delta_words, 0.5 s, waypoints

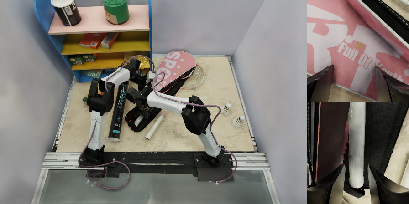R -65 896 420, 3 95 32, 83 16 -54, 34. L -20 906 595, 78 63 -3, -1 -3 -100, 60. Camera 954, 0 87 49, 100 0 0

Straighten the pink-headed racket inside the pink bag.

R right 1 down 13 near 2 tipaway 0 open 1 L right 6 down 9 near 4 tipleft 2 open 1
